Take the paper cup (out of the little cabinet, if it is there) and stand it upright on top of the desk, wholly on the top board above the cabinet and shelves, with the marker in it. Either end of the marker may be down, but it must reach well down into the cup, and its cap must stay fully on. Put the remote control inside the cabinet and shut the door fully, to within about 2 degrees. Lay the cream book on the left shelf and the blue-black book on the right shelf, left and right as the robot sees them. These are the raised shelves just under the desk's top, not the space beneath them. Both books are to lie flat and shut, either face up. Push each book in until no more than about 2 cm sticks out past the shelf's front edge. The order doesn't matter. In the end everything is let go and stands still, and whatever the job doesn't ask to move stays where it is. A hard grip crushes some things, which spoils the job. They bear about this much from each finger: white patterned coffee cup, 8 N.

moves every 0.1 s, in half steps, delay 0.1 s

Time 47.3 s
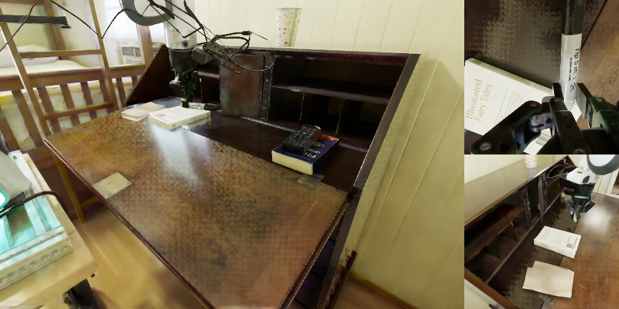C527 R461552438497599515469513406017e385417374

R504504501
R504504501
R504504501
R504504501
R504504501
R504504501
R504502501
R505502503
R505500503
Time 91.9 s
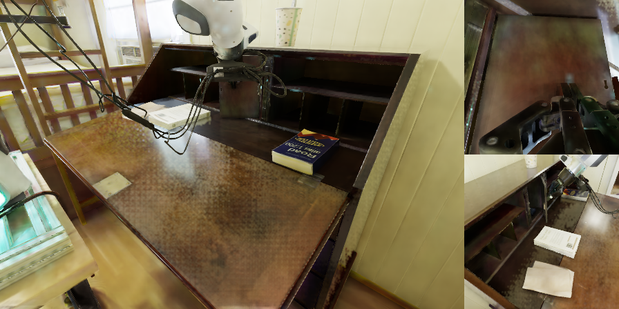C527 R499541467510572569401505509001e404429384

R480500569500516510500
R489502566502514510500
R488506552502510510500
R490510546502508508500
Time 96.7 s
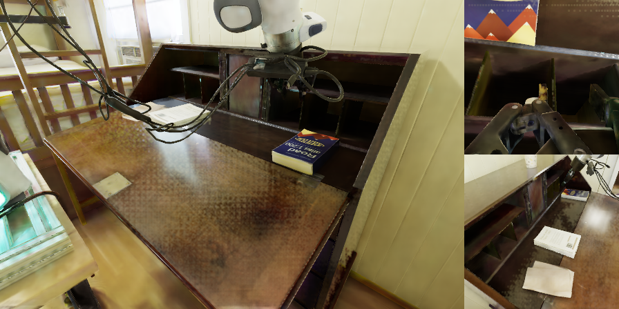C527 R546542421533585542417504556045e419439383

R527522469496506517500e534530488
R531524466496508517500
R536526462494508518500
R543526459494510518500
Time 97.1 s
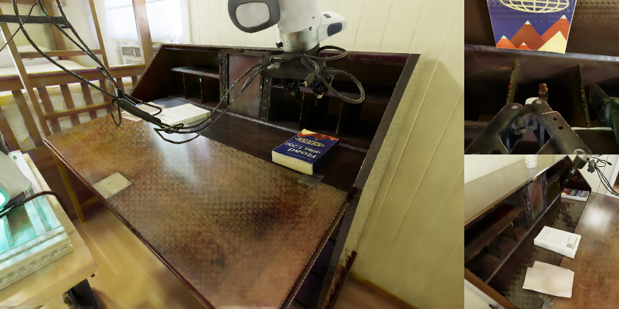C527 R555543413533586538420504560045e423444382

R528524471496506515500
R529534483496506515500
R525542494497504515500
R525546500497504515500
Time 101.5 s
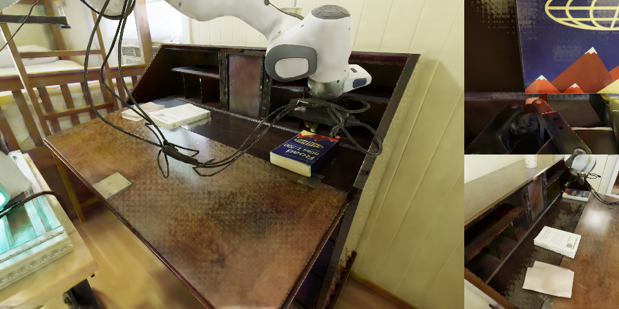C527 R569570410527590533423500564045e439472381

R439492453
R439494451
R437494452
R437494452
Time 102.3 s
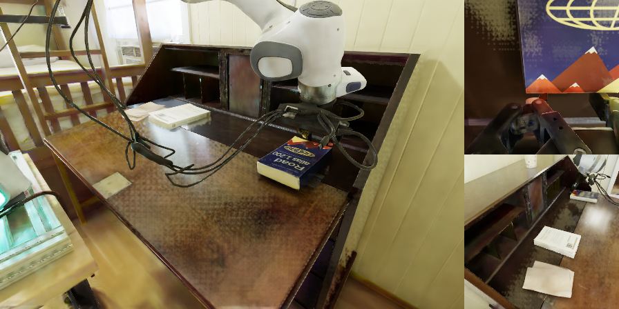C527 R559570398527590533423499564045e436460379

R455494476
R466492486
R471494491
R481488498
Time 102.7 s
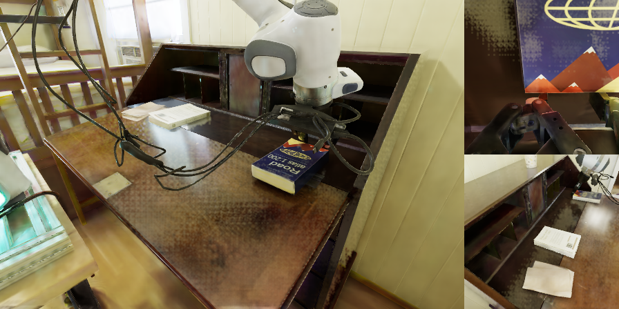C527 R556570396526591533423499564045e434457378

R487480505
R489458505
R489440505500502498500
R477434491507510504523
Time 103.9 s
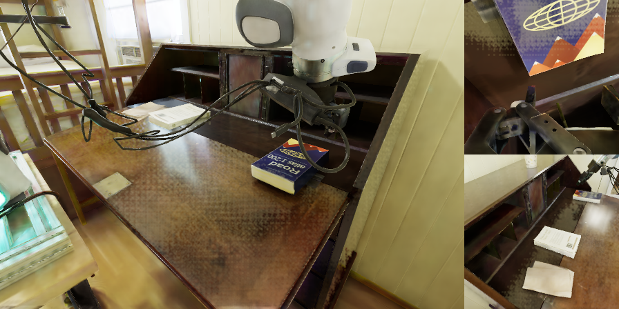C527 R550551386527584546446473580068e427443368

R426478458537540524500
R426484458537540526500
R426486456537540526500
R428490456537540526500
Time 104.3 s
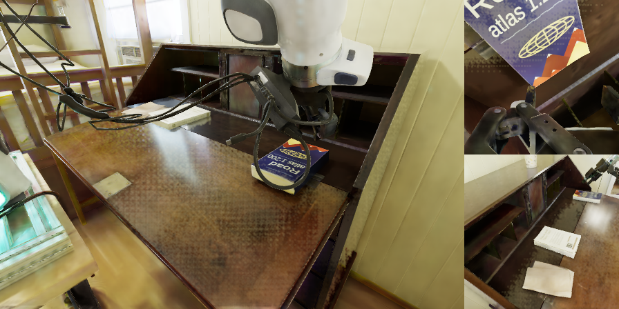C527 R544548380528579554464457583068e424438364

R427492454537540524500
R427494454537540524500
R427494454537540524500
R429494453535540525500
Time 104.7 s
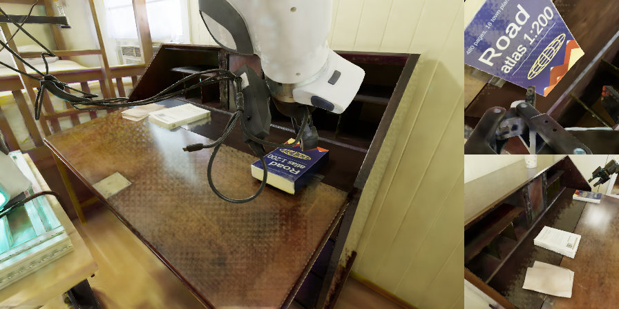C527 R536548371531572562488438578068e421434358

R431492453535542525500
R431492453537542524500
R431490453537542524500
R433496452536540522500
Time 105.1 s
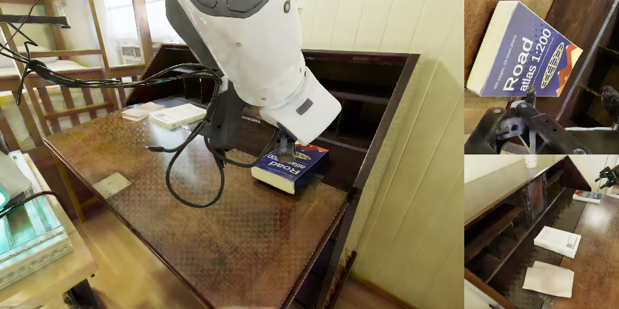C527 R530548364535566566507428569068e419432354

R435500452536540520500
R443518458534538514500
R448534463533538508500
R458556473531534501500
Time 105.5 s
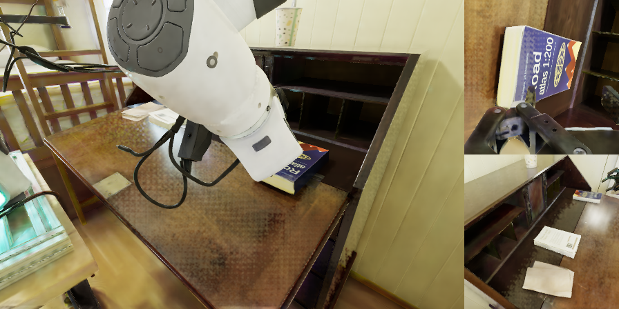C527 R523550356544557569526418551068e418431350

R466570479525528494500
R476564485517520492500
R488562495511514493500
R499552502507510494500
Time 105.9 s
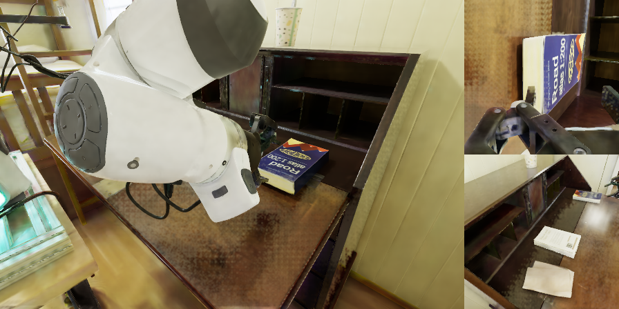C527 R520558354553548569529412538068e420433348

R501544506505508497500
R506538507503506497500
R507534504501506498500
R511530502
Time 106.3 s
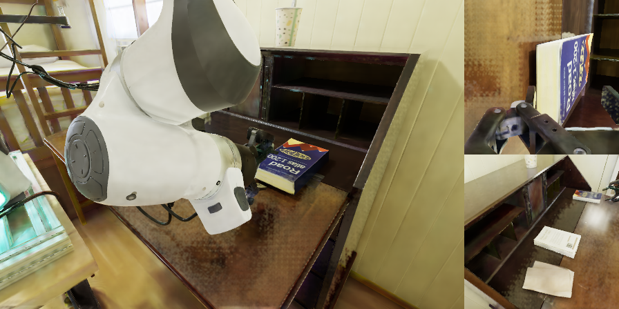C527 R520563356555547569529411536068e423436348

R510526498
R507526494
R504528493
R502528493
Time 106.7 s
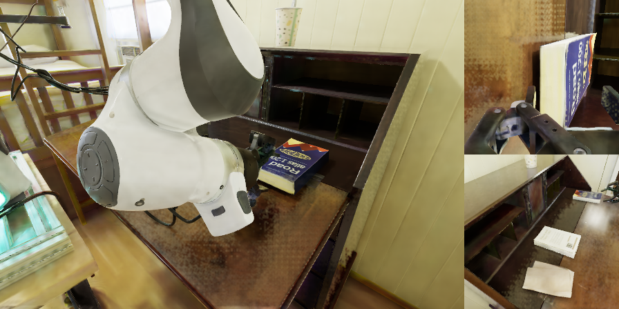C527 R521565357556546569529411535068e425438348

R502530493
R502524493
R502520491
R502516489
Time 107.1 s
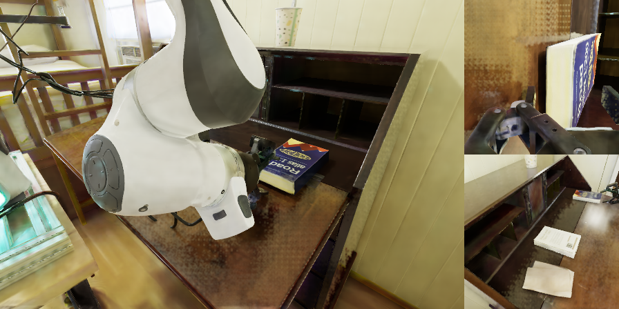C527 R522567358556546569529411536068e426439348

R500514490
R500512490
R498512492
R499508494
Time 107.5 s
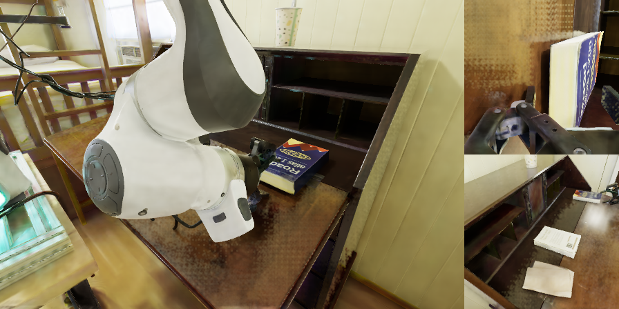C527 R522568357556546569529411535068e427440348

R497506497
R498506499
R498506499
R498506499
R498500499
R498494499
R503494503
R507494511
R512494516
R517494520
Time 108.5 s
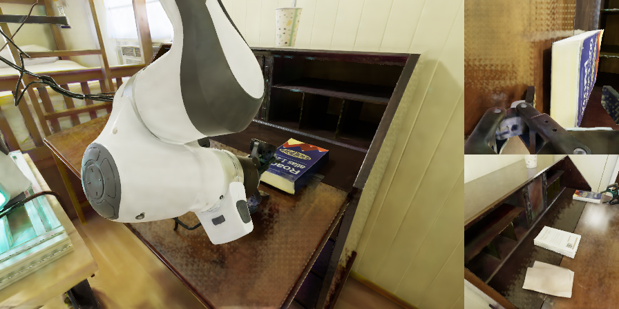C527 R522568357557545568529411535068e427440348

R523494525
R523494527
R525494527
R525494525
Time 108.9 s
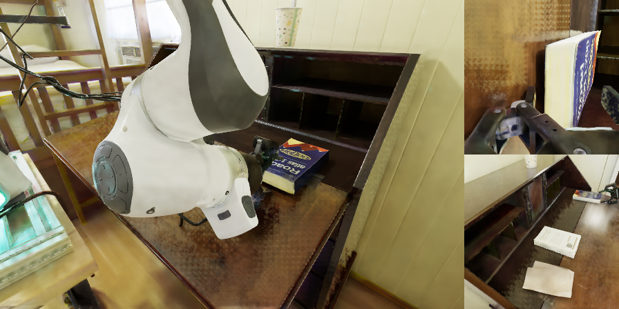C527 R524567360557544569528410535068e427440349

R525492525
R525492525
R525484525
R527478526499502506500
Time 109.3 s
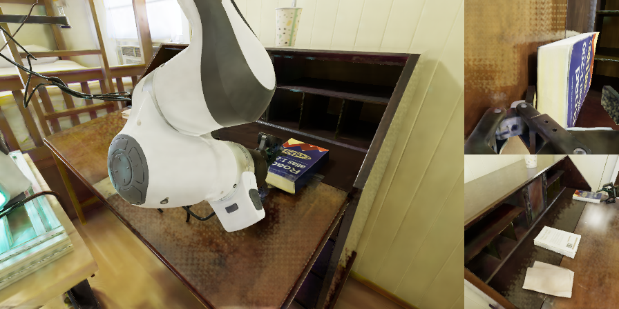C527 R527567363557545569527410536068e428441351

R530470532501502506500
R536464537503502503500
R542460545506504501500
R547458550510504498500
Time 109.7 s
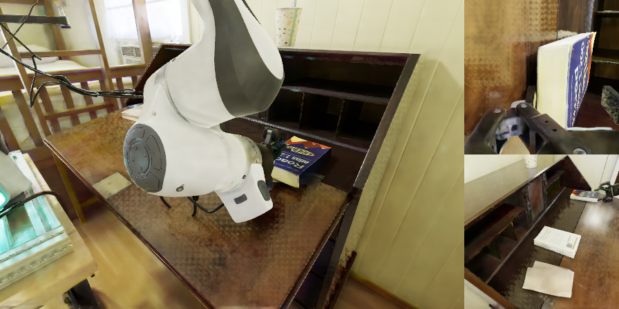C527 R530564367557544570526410535068e428441352

R551460556511504495500
R553462557513504495500
R553466557513502495500
R553466557513502495500
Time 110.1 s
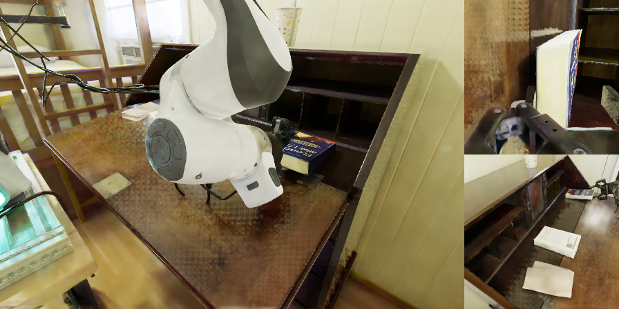C527 R536561374560538571524408530068e428442353

R550468554511500495500
R548470552511500495500
R544474547509500496500
R542476545508500498500
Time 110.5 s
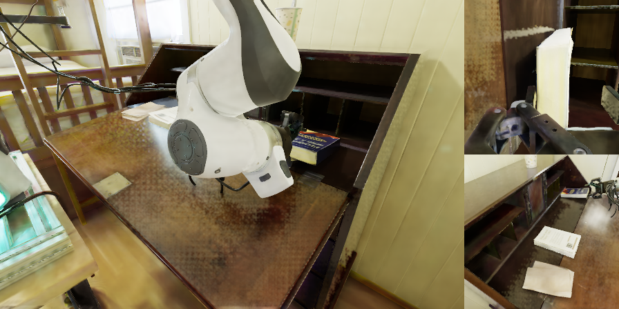C527 R542559380561534572521406527068e430444355

R539480542
R537482541
R530484530
R524484521
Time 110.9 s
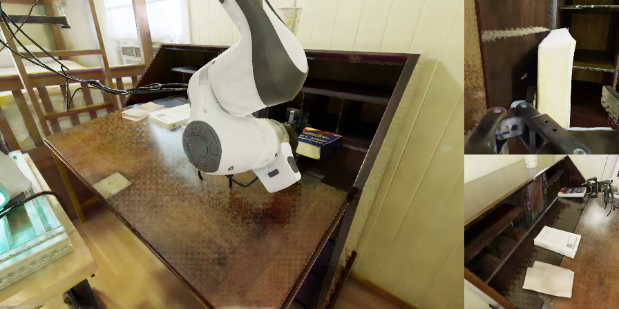C527 R546558385561531573518405525068e432446356

R518484516503502503460
R515482513501502504460
R513482511501502504460
R511484512501502504460
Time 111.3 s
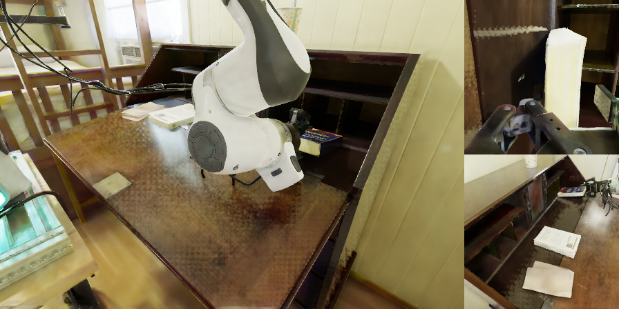C527 R547558386561531573519405524051e432447357

R506486509500502502460
R501490504500500502465
R498494500500500500471
R496494501500500500471
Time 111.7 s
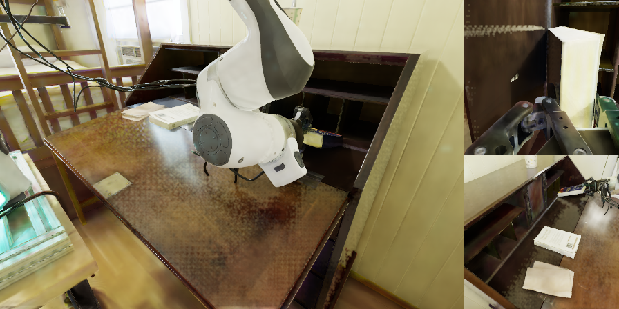C527 R548557387561531572520405524029e432447357

R496494501500500500471
R496494501
R496494501
R496494501
R496496501
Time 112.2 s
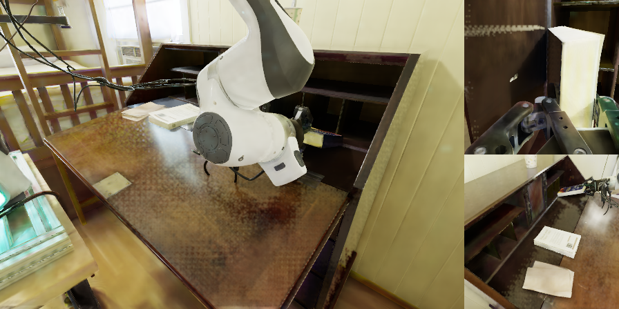C527 R549557387562532572520405524029e432446357

R488478493509500494490
R479462482516498488490
R476436477522498482490
R474420469523500478490
R475406467525502475490
R477396473524502473490
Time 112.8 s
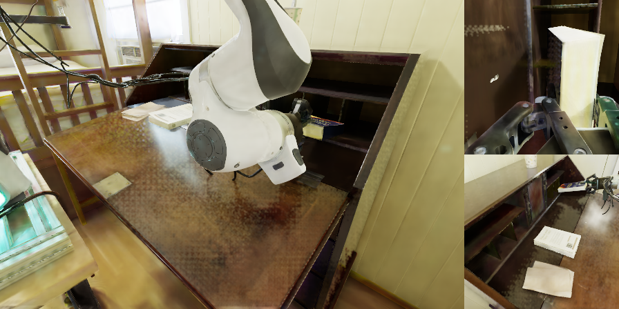C527 R547549386562521575515402515029e430444355

R476392479524502473490
R477390481524502473490
R480422484516502480490
R485454487509502487490
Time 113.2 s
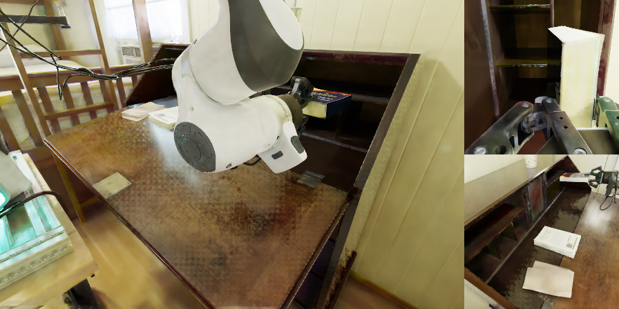C527 R545534384564506577505400504029e427440351

R487478489506502490490
R490490492504502493490
R491494490504502493490
R491494488502502493490
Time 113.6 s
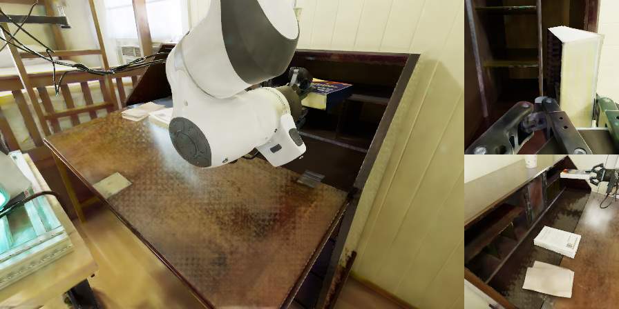C527 R545530384564503577503400501029e425438351

R493496489502502493490
R496496491
R499498496
hold
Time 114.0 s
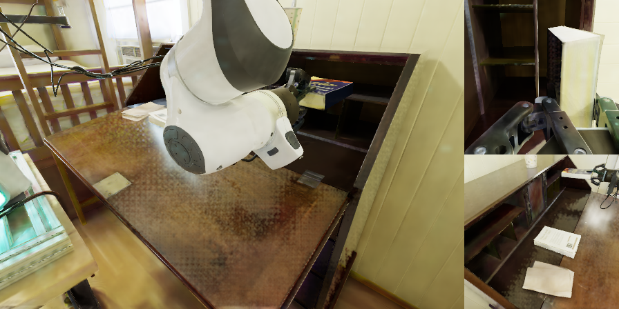C527 R543530382565500576500400500029e425438350

hold
hold
hold
hold
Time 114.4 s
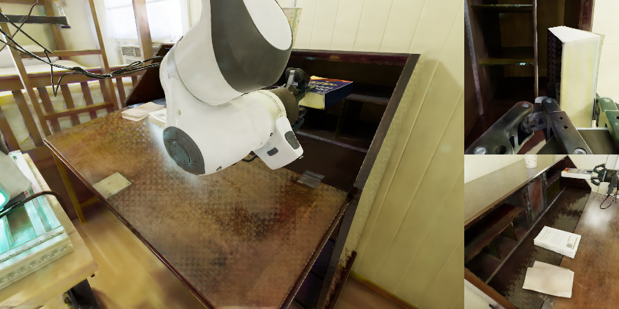C527 R543530382565500576500400500029e425438350

hold
R522500523
R540500546
R546502553
R561510563
R570520567
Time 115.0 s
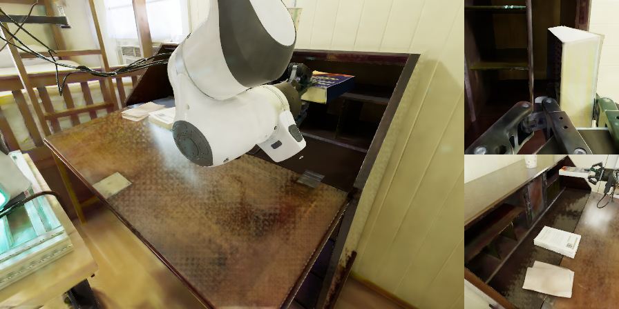C527 R546527387565498576499400499029e426439351

R570524561
R575528564
R578528566
R574526558
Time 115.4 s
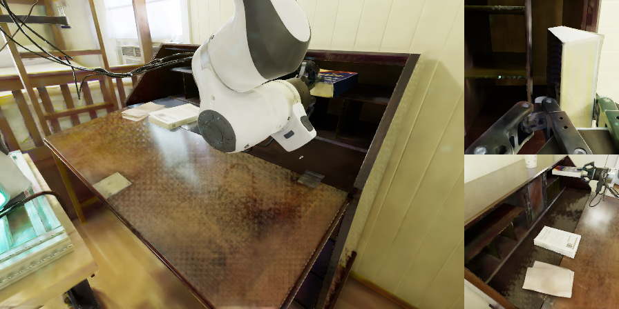C527 R554527398565498576498400500029e429442355

R577528562499500506490
R580530565499500506490
R566528550499500506490
R563532548499500506490
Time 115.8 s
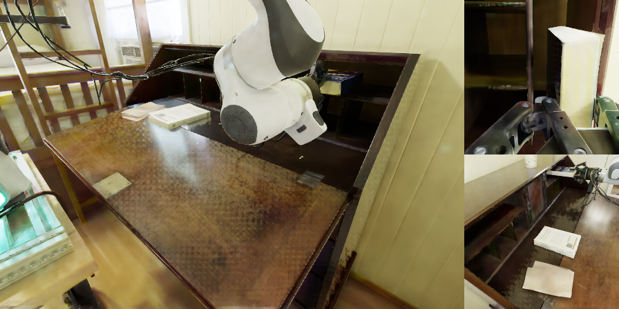C527 R562528407564498576497400500029e433447358

R561534547499500506490
R563538547499500506490
R564540550499500506490
R550536537499500506490
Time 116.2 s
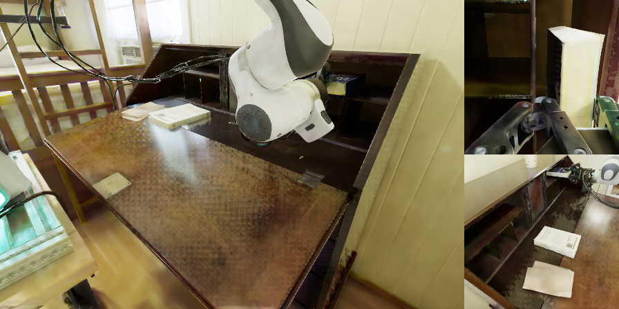C527 R568530413564498577498400500029e436453361

R539530524
R530524511
R524520505499502504490
R521518503499502506529
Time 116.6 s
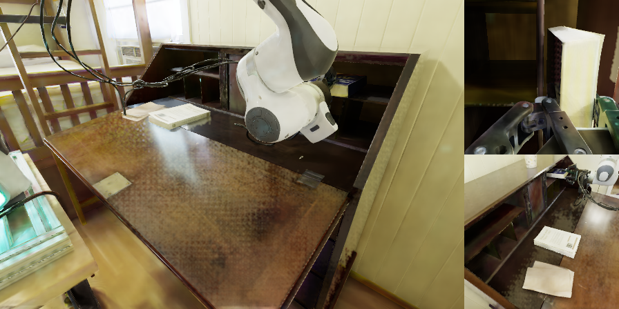C527 R571532416564499577498400500029e438456362

R515516504499502504529
R510510506499500502529
R503510505499500502521
R500510502497500503512
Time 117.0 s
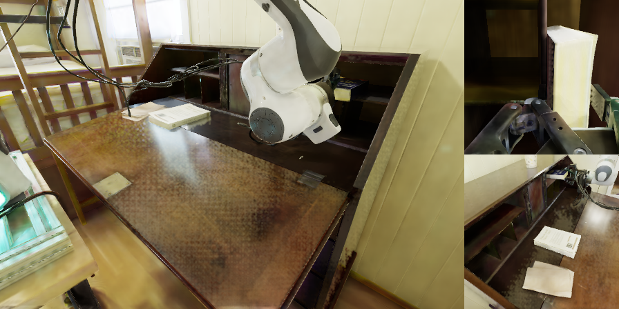C527 R573533416565499576499400499051e438458363

R498512499
R495510497
R495506497
R495504497
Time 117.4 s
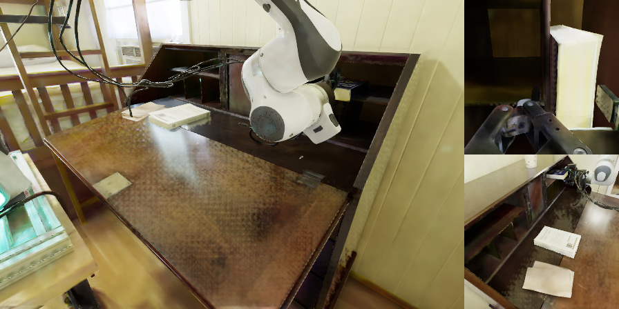C527 R573534417565500576500400500059e439458363

R496502499
R494502499
R494500501
R494500501
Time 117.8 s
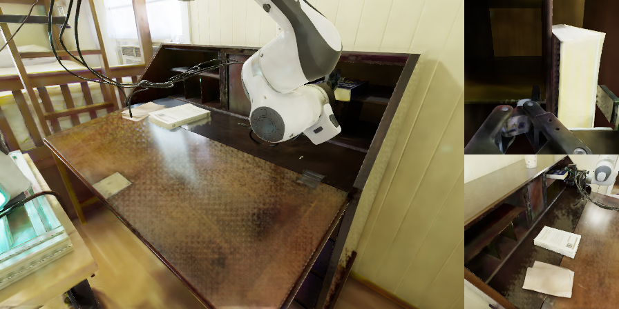C527 R573534416565501576500400500059e438458363

R476500477
R456500453
R438498433
R424488424
R435480444
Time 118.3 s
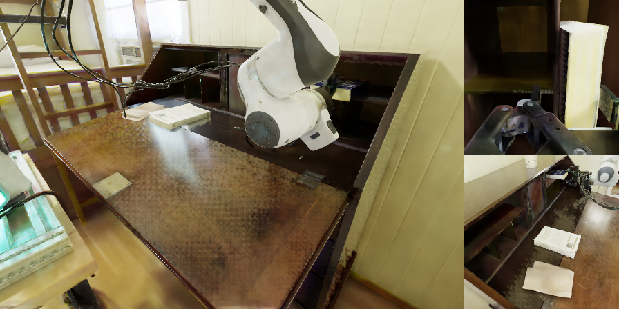C527 R569537409565503576503400501059e438456361

R447476468501498494500
R461476493501496494460
R470480505501496494460
R475482506501496494460
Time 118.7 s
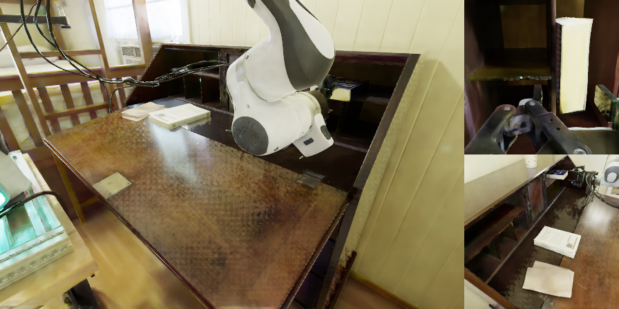C527 R566536404566502575503400500046e436452359

R479484505501496494460
R483486504501498494465
R488488501501498496474
R493492498500500498484
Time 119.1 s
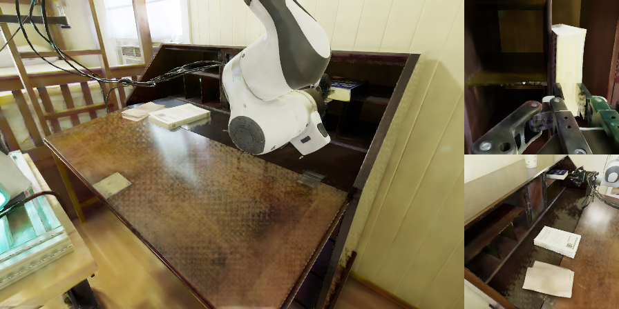C527 R563535405565501576501400501012e435451359

R499496496500500500494
R503498495
R504502499
R504504501
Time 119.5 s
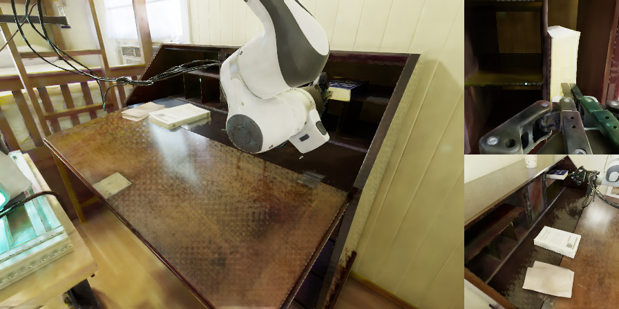C527 R562534405565500576500400501000e434450358

R502504501
R502504501
R504504499
R504504499
R513504513
R525504525
R535504535
R545506541
R552508543
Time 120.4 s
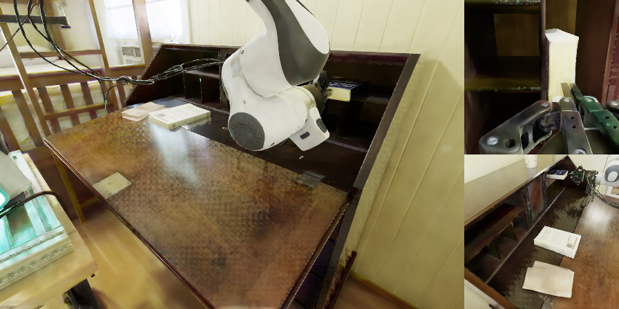C527 R564533408564500577499400501000e435451359

R554510545
R547512532
R546512530
R543510527
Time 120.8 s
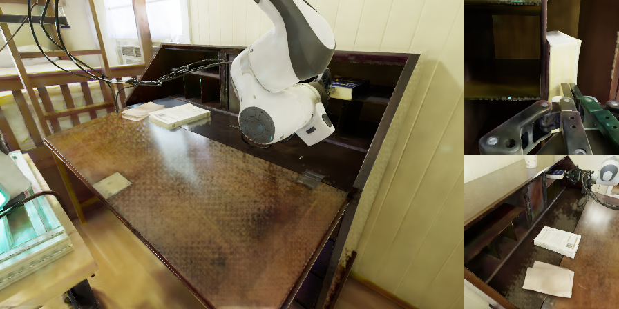C527 R567533413563501578499400502000e436453360

R543510527503504503500
R538508522503504503500
R538508522503504503500
R536508520503506503500
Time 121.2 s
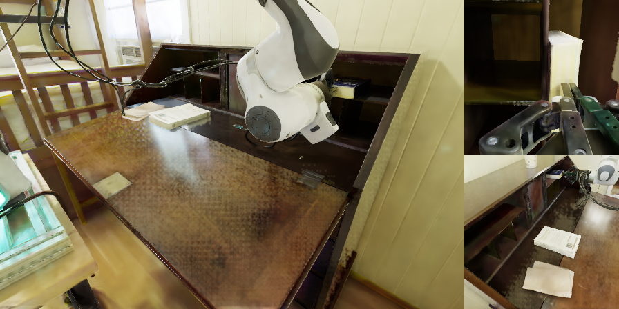C527 R569533416563501578499400502000e437456362

R536508522503506503500
R536508522505506503500
R537508524505504503500
R533508519503504505500
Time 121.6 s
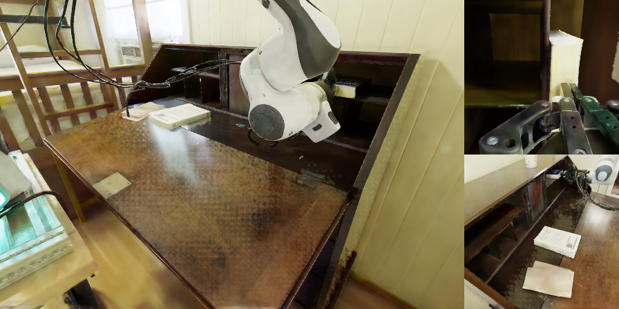C527 R572533418563500578498400502000e438457362

R530508513503504505500
R525508510503504503500
R523508509503504503500
R520508507503504503500
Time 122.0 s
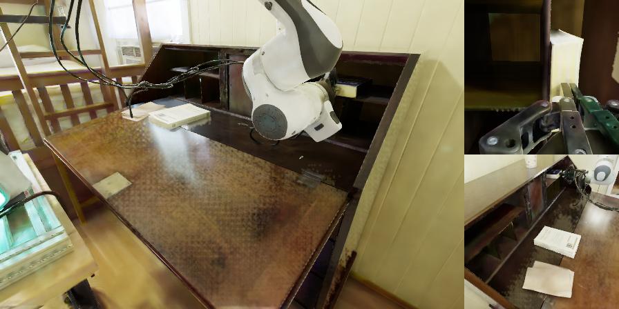C527 R573533419563500578499400502000e439459363

R520508507503504503500
R518506508503504503500
R514506505
R509504502
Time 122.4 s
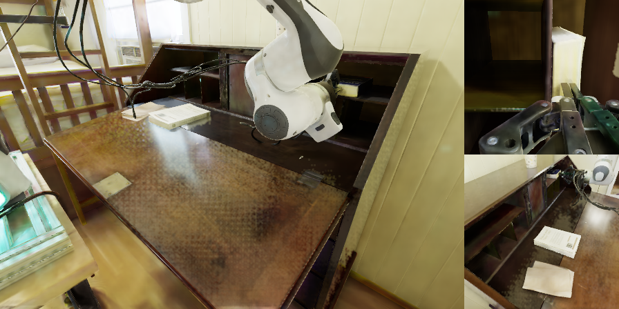C527 R574534419564500577500400500000e439460364

R504502499
hold
R499498496
R497498497
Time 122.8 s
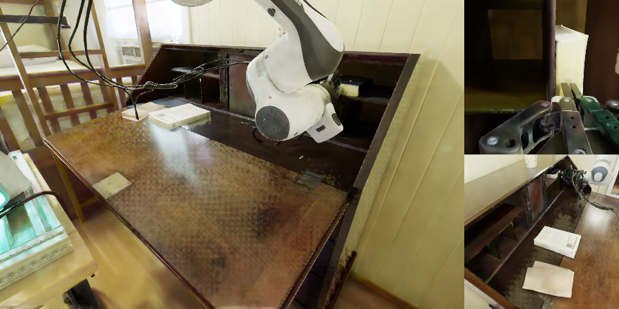C527 R576534420564500577500400500000e440461364

R498498499
R496498499
R496498499
R496498499
R496498499
R496498499
R496498499
R496498499
R496498499
R496498499
R496498499
R496498499
R476498477489494497500
R456498455480488493500
R446498445475486492500
R426496450468480487540
